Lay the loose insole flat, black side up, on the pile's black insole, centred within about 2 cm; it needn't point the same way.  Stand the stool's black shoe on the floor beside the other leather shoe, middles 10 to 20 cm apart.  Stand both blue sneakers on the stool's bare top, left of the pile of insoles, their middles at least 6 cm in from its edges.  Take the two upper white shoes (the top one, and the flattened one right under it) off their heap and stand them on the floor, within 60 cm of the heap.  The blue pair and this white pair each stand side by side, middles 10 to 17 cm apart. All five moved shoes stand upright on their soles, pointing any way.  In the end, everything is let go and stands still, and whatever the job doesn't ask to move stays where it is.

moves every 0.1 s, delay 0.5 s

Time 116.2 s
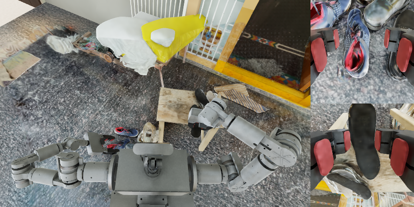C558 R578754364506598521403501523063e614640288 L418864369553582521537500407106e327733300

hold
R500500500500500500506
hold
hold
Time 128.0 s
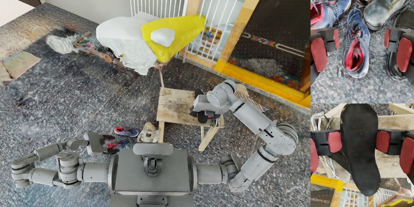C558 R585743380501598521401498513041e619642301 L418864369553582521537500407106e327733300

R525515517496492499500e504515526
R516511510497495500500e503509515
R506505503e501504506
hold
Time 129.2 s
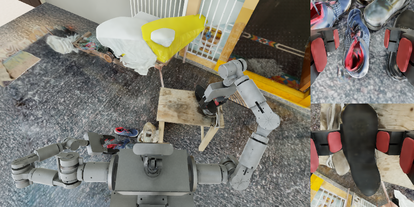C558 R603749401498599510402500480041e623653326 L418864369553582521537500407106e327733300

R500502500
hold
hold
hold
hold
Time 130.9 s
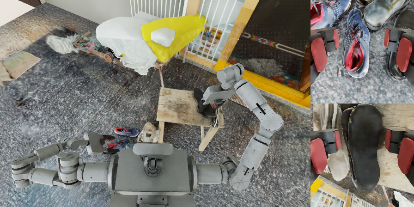C558 R602756401497599511402500479106e626654325 L418864369553582521537500407106e327733300

R516456486
R516462485
R515470486
R508484493
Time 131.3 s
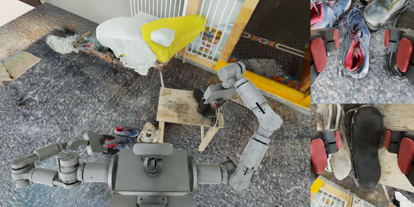C558 R603752401498599511402500480106e625653325 L418864369553582521537500407106e327733300

R502497497e495497497
Re495498497
hold
hold
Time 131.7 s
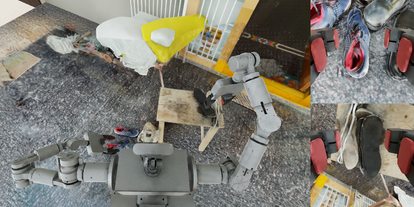C558 R609736397498599511402500480106e622651323 L418864369553582521537500407106e327733300

hold
hold
hold
hold
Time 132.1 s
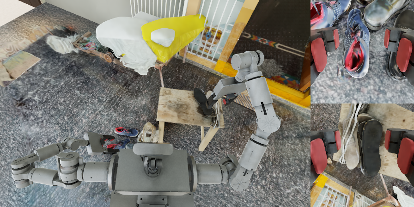C558 R610732394498599510402500480106e620650322 L418864369553582521537500407106e327733300

hold
hold
hold
hold
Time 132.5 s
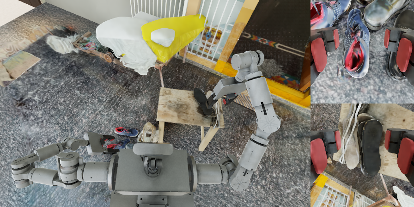C558 R610732394498599511402500480106e620650322 L418864369553582521537500407106e327733300

hold
hold
hold
hold
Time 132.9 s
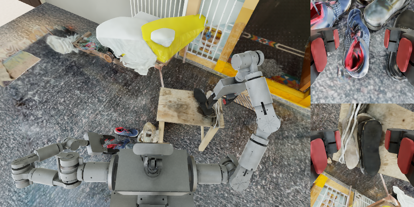C558 R610732394498599511402500480106e620650322 L418864369553582521537500407106e327733300

hold
hold
hold
hold
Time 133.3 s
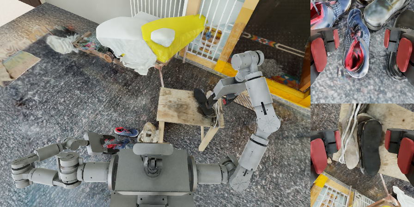C558 R610732394498599511402500480106e620650322 L418864369553582521537500407106e327733300

hold
hold
hold
hold
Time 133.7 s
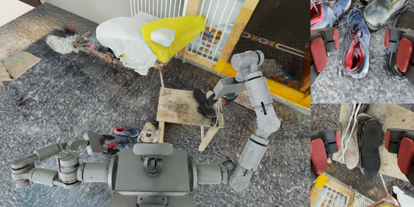C558 R610732394498599511402500480106e620650322 L418864369553582521537500407106e327733300

hold
hold
hold
hold
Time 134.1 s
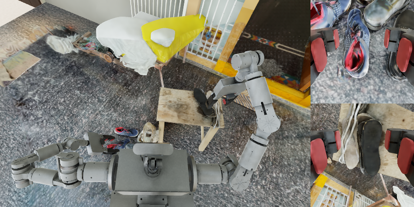C558 R610732394498599511402500480106e620650322 L418864369553582521537500407106e327733300

hold
hold
hold
hold
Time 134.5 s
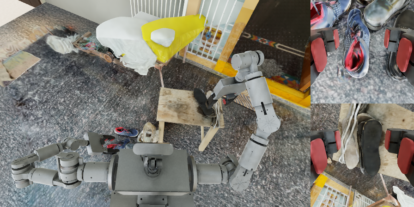C558 R610732394498599511402500480106e620650322 L418864369553582521537500407106e327733300

hold
hold
hold
hold
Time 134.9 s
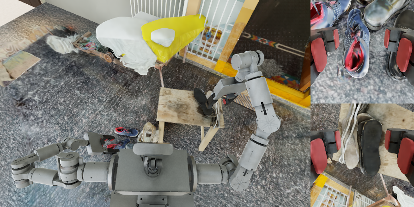C558 R610732394498599511402500480106e620650322 L418864369553582521537500407106e327733300

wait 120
L499505503
L499510507
L499512508
L500512508
L501511508501501500500
L501507504
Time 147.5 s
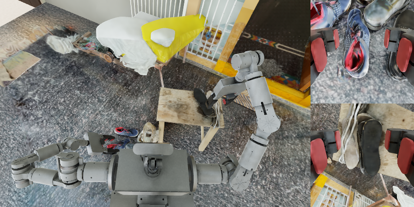C558 R610732394498599511402500480106e620650322 L418865369553582521537500407106e327734300

L501508502
L502512502
L503514502
L502513502
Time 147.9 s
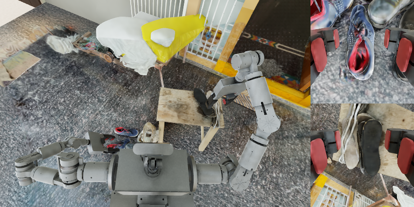C558 R610732394498599511402500480106e620650322 L418869373553582521536500407106e328737303

L501507501
L502508501
L502512501
L503513501
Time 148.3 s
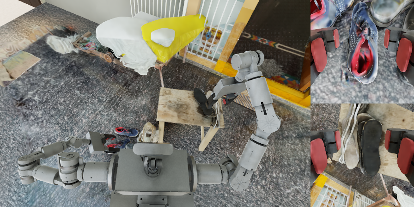C558 R610732394498599511402500480106e620650322 L418874374553582521536501407106e329740306

L502511500
L502511500
L503513501
L503514501
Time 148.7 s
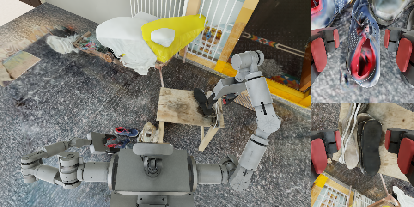C558 R610732394498599511402500480106e620650322 L419878375553582521536501407106e331742308

L502509500
L501503500
hold
L500500500500500500460
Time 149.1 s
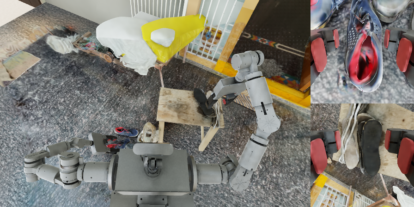C558 R610732394498599511402500480106e620650322 L420883375553582521536501407106e332745310

L501500499500500500460
L500500500500500500460
L500500501500500500460
L500500500500500500460
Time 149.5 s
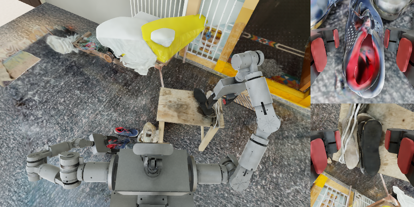C558 R610732394498599511402500480106e620650322 L420886375553582521536501407106e333747311

L500500500500500500460
L500481500
L500461500
L502450502
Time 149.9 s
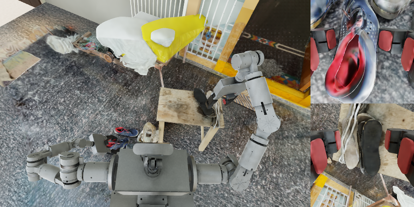C558 R610732394498599511402500480106e620650322 L420887374553582521536500407068e333747311

L501447504
L506447510500499501490
L512448514
L515452520500498500490
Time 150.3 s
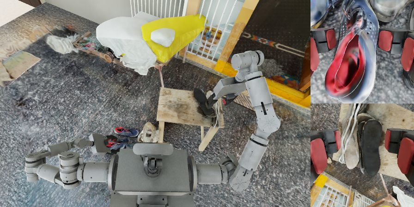C558 R610732394498599511402500480106e620650322 L421881374553582520536500407068e332745310

L519454524500497500490
L521453526e505507515
L521454525501498500490e506509519
L522454524501497500490
